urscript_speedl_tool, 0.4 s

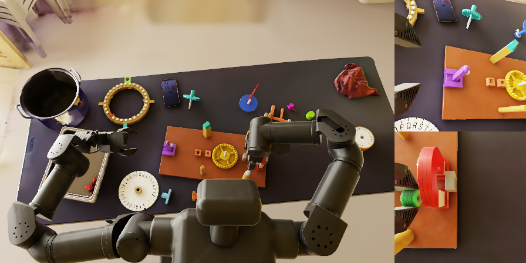R 218 1298 392, 1 100 0, -13 0 -99, 27. L -289 1169 448, 44 83 34, 1 37 -93, 59. Camera 1351, -2 92 39, 100 2 0

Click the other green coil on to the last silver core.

speedl(in_tool([0.034, 0.000, 0.001, 0.00, -0.01, 0.00]), a=5) # right
rq_move(255) # right
speedl(in_tool([0.000, 0.000, 0.000, 0.00, 0.00, 0.00]), a=5) # left
rq_move(114) # left
